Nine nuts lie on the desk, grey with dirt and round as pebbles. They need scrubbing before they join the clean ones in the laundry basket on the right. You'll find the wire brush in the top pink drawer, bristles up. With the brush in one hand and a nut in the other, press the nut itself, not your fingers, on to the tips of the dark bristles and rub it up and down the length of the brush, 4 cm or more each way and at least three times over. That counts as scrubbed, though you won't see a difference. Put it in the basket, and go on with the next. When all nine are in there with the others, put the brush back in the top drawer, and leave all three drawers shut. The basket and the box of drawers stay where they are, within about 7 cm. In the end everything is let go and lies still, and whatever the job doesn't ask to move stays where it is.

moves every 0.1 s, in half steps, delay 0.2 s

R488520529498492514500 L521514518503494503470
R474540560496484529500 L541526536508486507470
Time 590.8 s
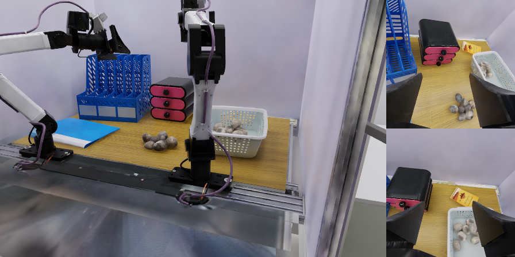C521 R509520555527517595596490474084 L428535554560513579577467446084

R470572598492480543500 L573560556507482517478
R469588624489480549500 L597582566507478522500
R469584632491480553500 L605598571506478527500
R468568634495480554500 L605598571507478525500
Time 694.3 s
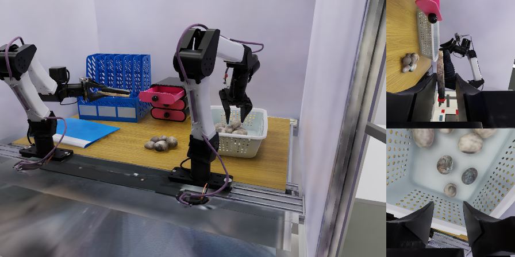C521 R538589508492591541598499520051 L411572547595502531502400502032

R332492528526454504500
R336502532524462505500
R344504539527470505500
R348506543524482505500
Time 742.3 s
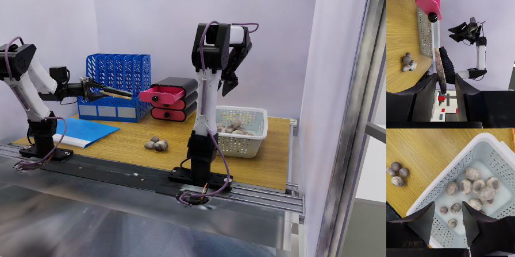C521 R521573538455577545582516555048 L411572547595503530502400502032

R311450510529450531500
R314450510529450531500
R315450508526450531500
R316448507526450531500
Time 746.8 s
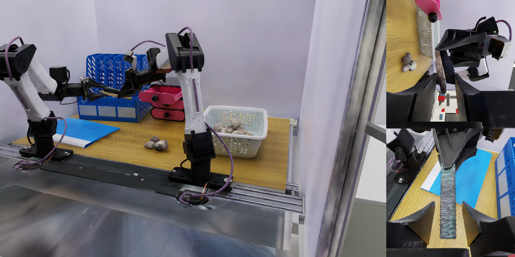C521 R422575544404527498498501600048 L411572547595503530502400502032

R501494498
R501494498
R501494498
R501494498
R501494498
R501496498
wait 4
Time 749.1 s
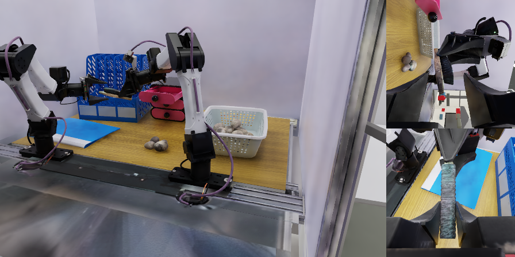C521 R422575544404527498498501600024 L411572546596503529502400502064

R500496503 L481500497497494497500
R499496502 L464500492494488498500
R493496508500508494490 L438500491495478496500
R488498511496518489490 L425506482493476496500
R482494511496522486490 L424522481486476495500
R478488507498524485490 L431526485481478494500
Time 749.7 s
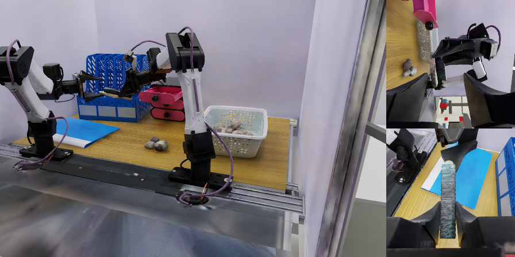C521 R422575544404527498498501600024 L406569548593500538501400497064

R479480503502518489490 L451530486481484494500
R485474505504514493490 L467530489483488493500
R492476509504512495490 L486530488483496493500
R497480513503510497490 L496532489483500493500
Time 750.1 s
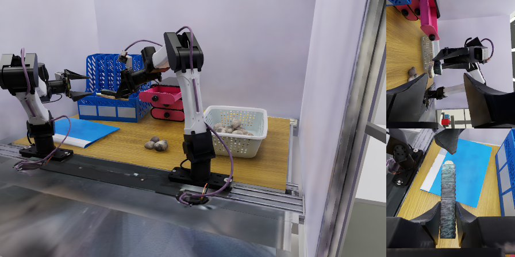C521 R419575543406533504505503600024 L392567549584498554502400494064

R499484513503508497490 L504528490487502494500
R499482510504506498490 L504526490487502494500
R499482510504506498490 L502526491488502495500
R498482509504506498490 L502526491488502495500
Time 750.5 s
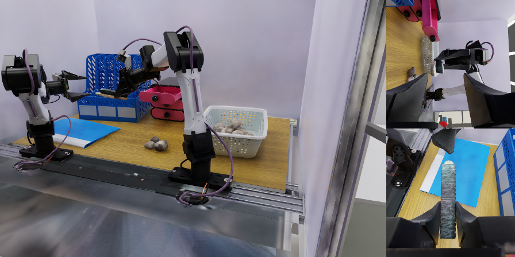C521 R418575543406534506507503600024 L390567548583499556501400497064

R498482509 L502522494490502496500
R499486504 L501514496494500498500
R499494502 L501504498
hold
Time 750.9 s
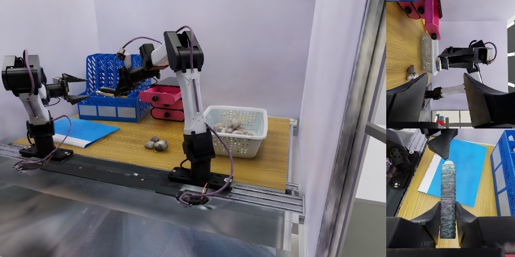C521 R418573544406534508509501600024 L391570547583499556499400500064

R500504500
R500504500
R500504500
hold
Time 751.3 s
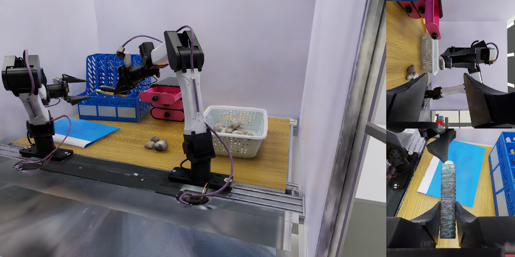C521 R418572544406534509510501600024 L391570547583499555499400501064

hold
hold
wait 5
L527502505500508503494
L556504512503516505494
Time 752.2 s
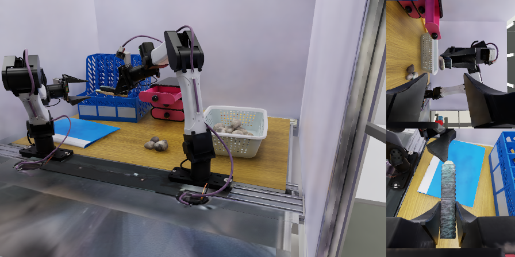C521 R418572544407534509510501599024 L391571547583500555499400501064

L583502511506526505500
L592494517510530506500
L575484520513524506500
L562474520520518504500
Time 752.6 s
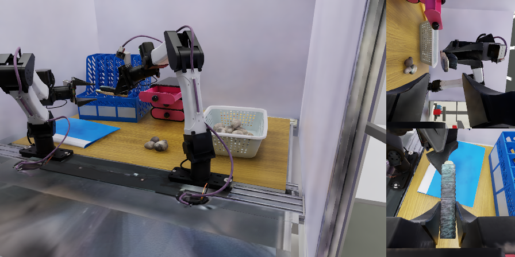C521 R418572544407534509510501599024 L400574545590502543499400507058

L538470517521510503500
L527474515520506501500
L512474516520502501500
L508472515521500500500
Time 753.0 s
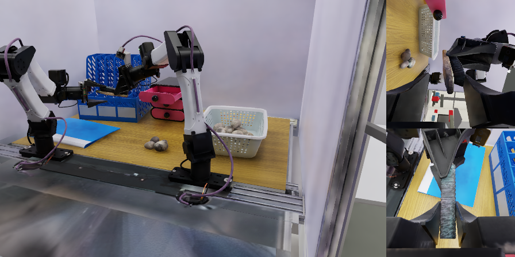C521 R418572544407535509510501599024 L410575545595505531502401511058

L502472515521500500500
L502472515521500500500
L504472514520500499500
L502472513520498499500
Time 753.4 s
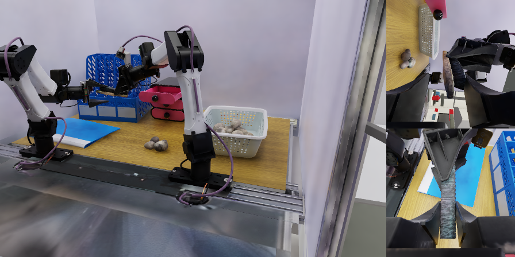C521 R418572544407535509510501599024 L411575545595505530502401511058

L502474510518500500500
L502484507513500501500
L500490503507500501500
hold
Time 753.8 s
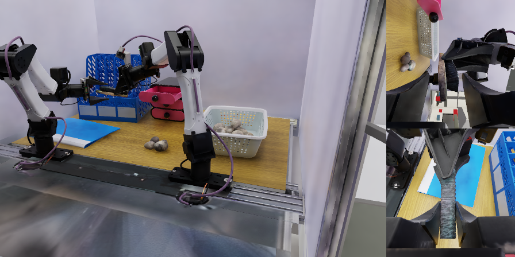C521 R418572544407534509510501600024 L411573547595503530502400504058

hold
hold
L500502497497500500460
L500502500497500500460
